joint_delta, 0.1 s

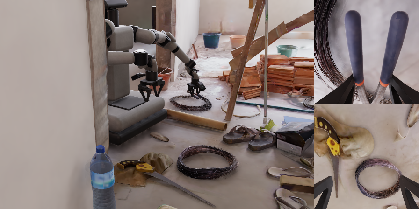R joints -34 66 -31 -125 -20 -53 -91, 356 -175 332, -1 1 -100, 0 100 1, 89. L joints 8 86 -23 -66 24 12 -41, 164 673 74, -5 11 -99, -50 -86 -7, 45. Camera 1239 -1474 866, -52 79 -34, 84 55 0

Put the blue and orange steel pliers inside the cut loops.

R497498498499504503496500 L495438556554417482470455
